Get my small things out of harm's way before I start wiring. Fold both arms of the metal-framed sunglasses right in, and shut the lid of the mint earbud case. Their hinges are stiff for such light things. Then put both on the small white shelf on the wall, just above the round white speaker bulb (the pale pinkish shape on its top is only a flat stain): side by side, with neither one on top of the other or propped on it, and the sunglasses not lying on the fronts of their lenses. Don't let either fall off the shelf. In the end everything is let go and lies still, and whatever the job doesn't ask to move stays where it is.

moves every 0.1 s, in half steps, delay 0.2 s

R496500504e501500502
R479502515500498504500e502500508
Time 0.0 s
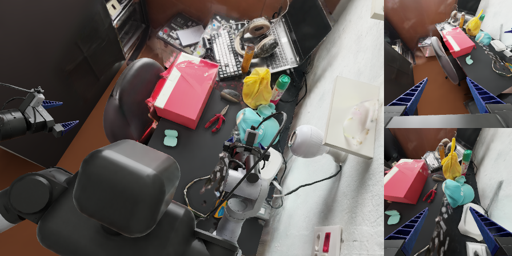C565 R553728344521558579597500474104e520723244 L388697360557558557571500430104e344656256

R457502530502496508500e504498516
R437504543501494511500e505498524
R415504554500492513500e507496532
R395506559499490516500e508494538
R379510558499488516500e507492541
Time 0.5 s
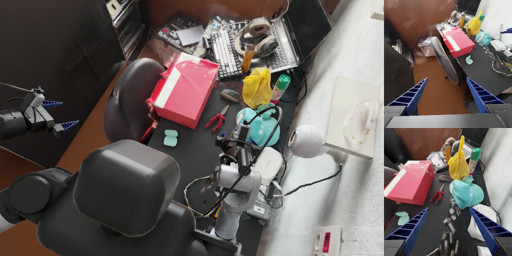C565 R540729353513559580597509477104e521722249 L388697360557558557571500430104e344656256

R368512553496486513500e506490544
R359518544495486512500e506488548
R356522534493488508500e506486548
R358532520491490504500e507482550
R365538507491490500500e507480550
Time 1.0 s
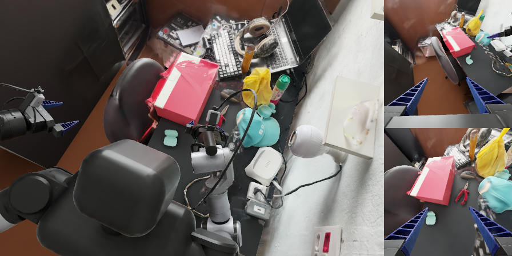C565 R506733365497562578596522486104e523719260 L388697360557558557571500430104e344656256

R379548496492492497500e505480547
R394554488494494492500e505478547
R413560483496496488500e504476545
R434562479497496486500e505476542
R457566477498498483500e505476538
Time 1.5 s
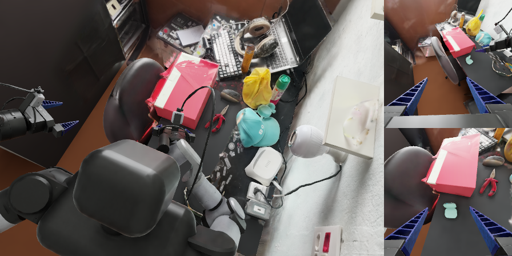C565 R475745364495567574597520488104e524714272 L388697360557558557571500430104e344656256

R477562480503500483500e506476535
R492558484505500484500e506476530
R505552488507500483500e505478529
R514544493507500483500e504480525
R520536495508500485500e504482521
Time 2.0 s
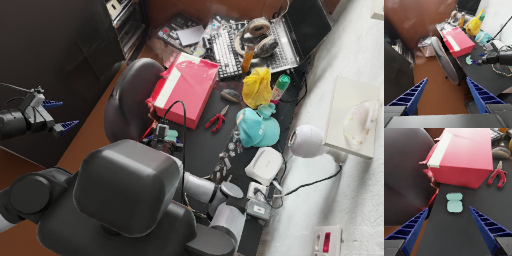C565 R469760359504565576599508487104e525708281 L388697360557558557571500430104e344656256

R520526499508500489500e504486516
R516518501505500493500e504490512
R513510503e502494508
R505502502e502496504
hold
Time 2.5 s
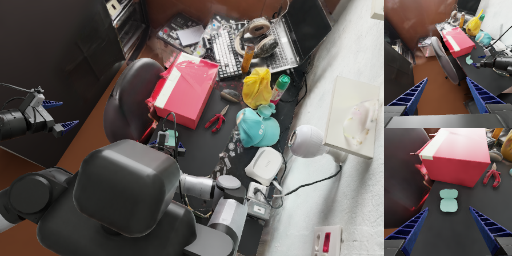C565 R473767358510561579599501487104e526705285 L388697360557558557571500430104e344656256

hold
hold
hold
R501526515501504497478 L530506503498508492460
R501550529501506497478 L561514505498516483460
R503556528499506498488 L594522509496524475460
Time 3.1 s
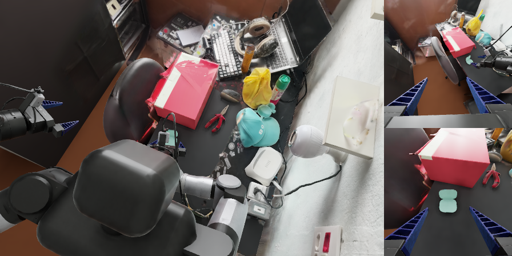C565 R473768360511560579599500486095e525705285 L391698360560558556569498428089e343658259

R505552524 L612524509495530471460
R504546518 L621524509488530472460e487558594
R506542513 L621524509483526475460e494554604
R503524505502502499467 L614518508480524479475
R502508499502502499467 L604516506479522481493
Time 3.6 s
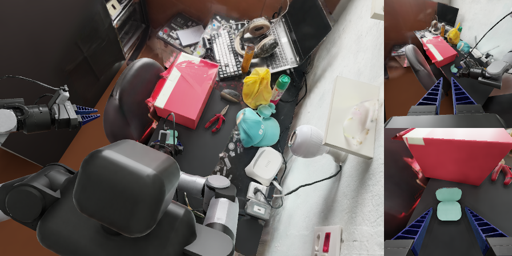C565 R474781366513561579599500484083e518707285 L419704363583544535548478415007e340667277

R499502498500500500480 L577514506484516486500
R500502500500500500488 L554512504488510490500
R500502500500500500488 L526506503494504496500e508520525
R502502499497500499488 L507500501e505514506
hold
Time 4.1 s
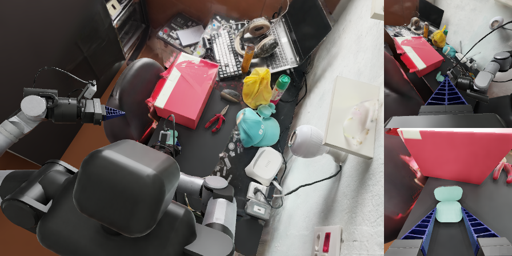C565 R474781366514560579599500483063e517708285 L436707364591538518534462414000e341672295

hold
hold
hold
R504468494 L530512501490504498500
R508436489 L558526500479508499500
R526426485 L587544499466510504500
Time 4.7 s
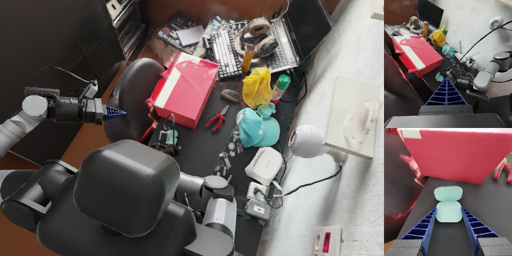C565 R475780364515562577598498483063e520707284 L438707364591538517533459415000e343673300

R546438470 L603554500458508505500
R572464455 L607564500455506509500
R579480447502500504490 L606570501457506513500
R587490441 L604572502459502516500
R584490445 L603574504458500519500
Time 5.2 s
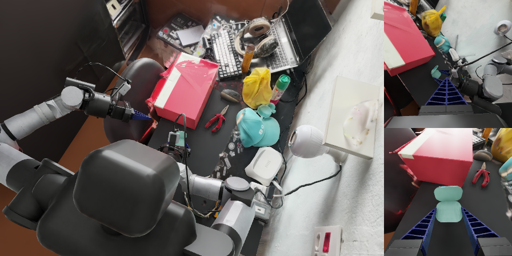C565 R490769356515561578598499482063e537703280 L464722364589546496532432434000e357677324

R563492457 L598578504460496522500
R546492468 L596580508462492526500
R520492486 L593580507465490529500
R504494498 L592580505467486532500
R495494503 L581568497475488526500
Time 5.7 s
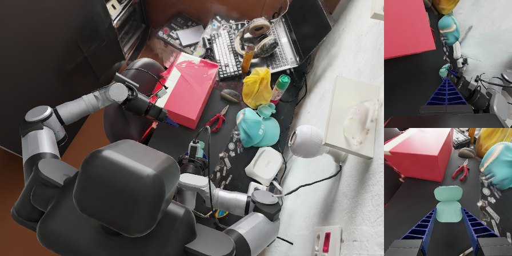C565 R506768345515561578598499482063e552699271 L490742366579559481551421465000e384686340

R496494504 L572554488483492520500
R497494504 L551538481492494511500
R497496504 L538524474
L517514485
L504506491
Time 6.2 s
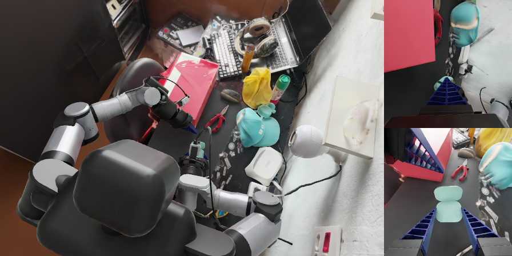C565 R505767345514561578598500482063e553699270 L507754363571567478564426480000e406689344

L497504499
hold
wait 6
L495508480
L491516460
L489512443
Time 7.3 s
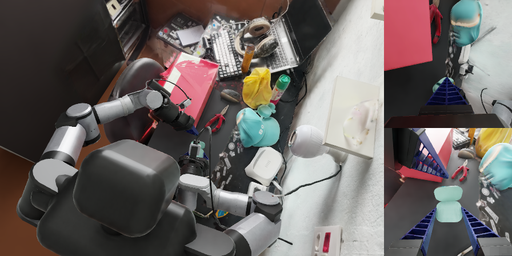C565 R505767345514561578598500482063e553699270 L507755360571567478564426480000e405690344

L489500438
L492502444
L491510446
L493510468
L497506486
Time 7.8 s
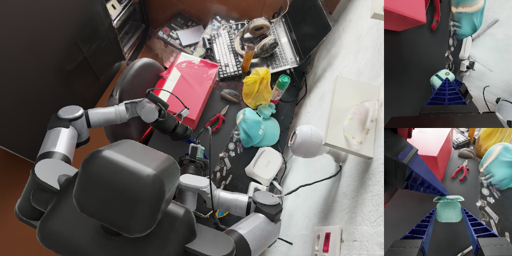C565 R505767345514561578598500482063e553699270 L505757348571567478564425480000e398691342

hold
hold
hold
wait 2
R500500500500500500507 L499510489501502502507
L498520483
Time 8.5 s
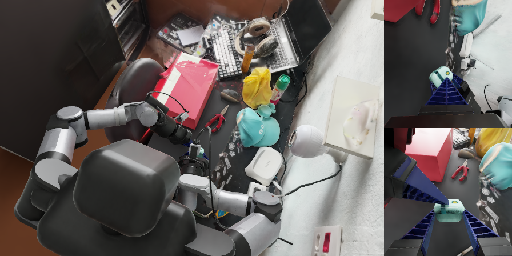C565 R505767345514561578598500482063e553699270 L505758346571567478564425480000e397692342

L499524485
L497526490
L497520495
L498506501
L499502503
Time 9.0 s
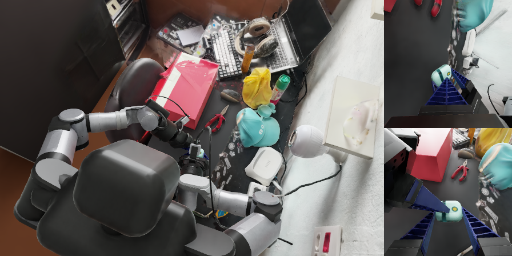C565 R505767345514561578598500482063e553699270 L505762343570567477564426479000e397693341

L499502503
L499502503
L499502503
L499502503
L497502504
L499502503
hold
R500500500500500500490 L479482520500498500490
L460464536
R504502498 L433456558503498505500
R505502497 L416456564504498513500
R521484521512512501490 L402468572508494521500
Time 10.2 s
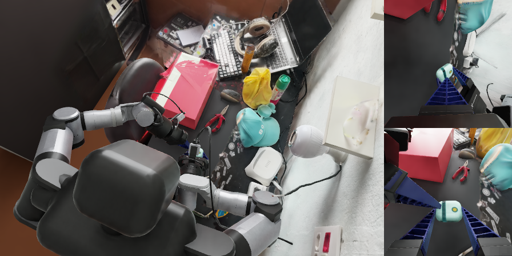C565 R505767346514561578598500483063e552699271 L496758348569569477566428480000e392689342

R536464545521524503490 L401478570510494524500
R551440562532534502490 L406486563510496524500
R560420571538538501490 L415484558509496522500
R564410564537540497490 L435486544506496517500
R563402558538540495490 L454490534506496513500
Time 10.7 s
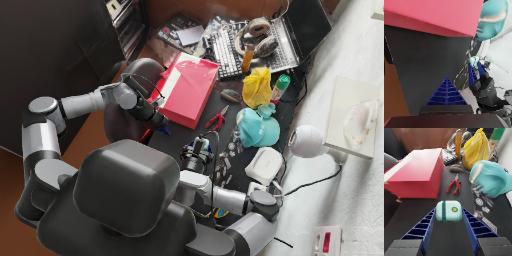C565 R515754358531542585592508462063e549701273 L470754364552584485581445479000e382678344

R559394551535536494490 L479494520503498505500
R561392541530534494490 L496494509
R559386538528534493490 L502496504
R558386531522532491490e470498526 L504496503
R557384525518530491490e476496523 L504496503
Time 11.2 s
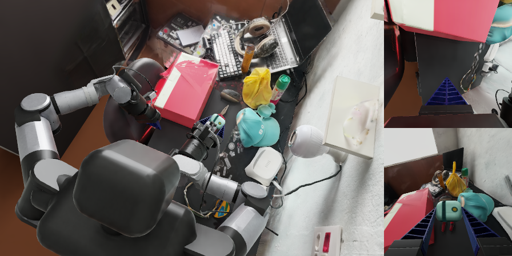C565 R531726370561514578576518437063e542700280 L464753369548587487584451479000e380674345

R562390516513530494490 L504496503
R559382515510528493490 L504496503
R557380512508526494490e487474531 L504496503
R555382504503522496490e482486522
R559388497499522498490
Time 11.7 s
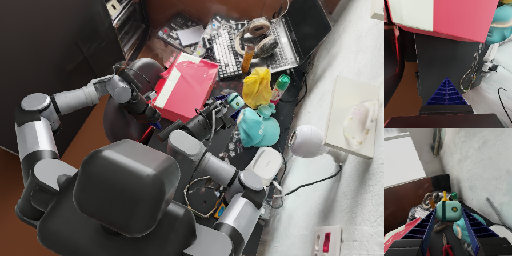C565 R546695375579500561560520422063e537695289 L464752369548587487584450479000e380674345

R559384493498522501490
R557382489495520503490e470476530
R557386485492516506490
R557388480490514507490
R557386471488512508490
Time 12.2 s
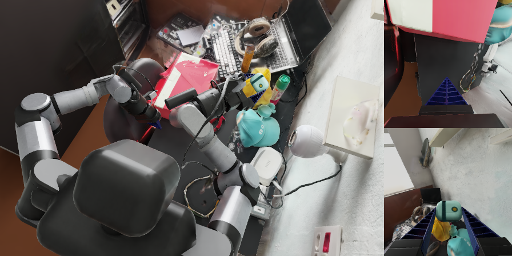C565 R561665373589503546545514412063e532688296 L465752369548587487584450479000e380674345

R555388468488510508490
R555390462487506511490
R552392456486504512490
R546402450487500511490
R542412450487496511490
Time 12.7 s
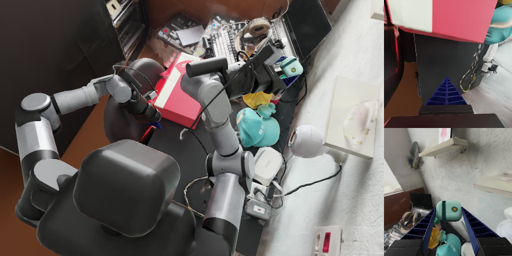C565 R575636364591515538538504408063e527674304 L465752369548587487584450479000e380674345

R531434460493496508490
R521452470496496504490
R510480484
R502494495
hold
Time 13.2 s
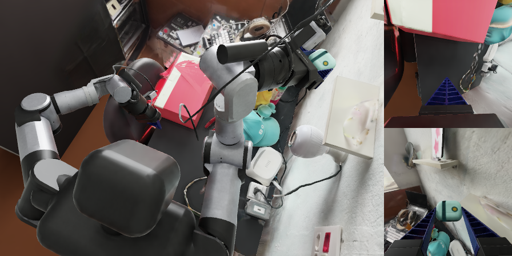C565 R582620354589522539541498409063e524660308 L465752369548587487584450479000e380674345

hold
R532508484496506511490
R564516468492512520490
R583518456490514525490
R586520457489514528490
R568520466491510522490
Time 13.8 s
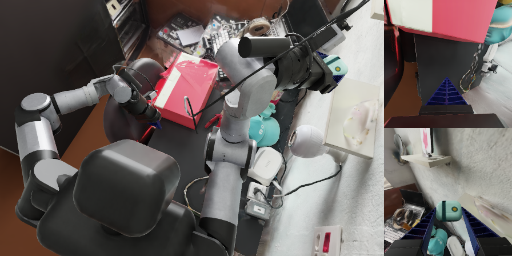C565 R593623349588534532535498406063e526655308 L465752369548587487584450479000e380674345

R547522474492506515490
R527530487496504509490e492500502
R515536490e483518506
R503524501
R504506498
